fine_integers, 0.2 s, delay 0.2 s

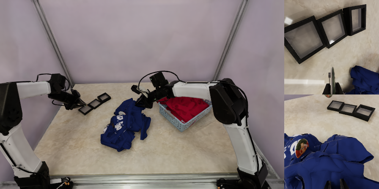R 387 35 119, 10 81 -58, 98 -17 -7, 11. L 418 356 98, 40 -43 -81, 43 -69 58, 4. Camera -166 -3 662, 76 1 -65, 0 -100 -2
38709,3466,11922,-18133,-14778,-8646,1075,41816,35636,9769,24460,7478,3644,450

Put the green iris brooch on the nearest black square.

38734,3454,11909,-18150,-14780,-8654,0,44121,37011,9263,23552,6808,2628,0
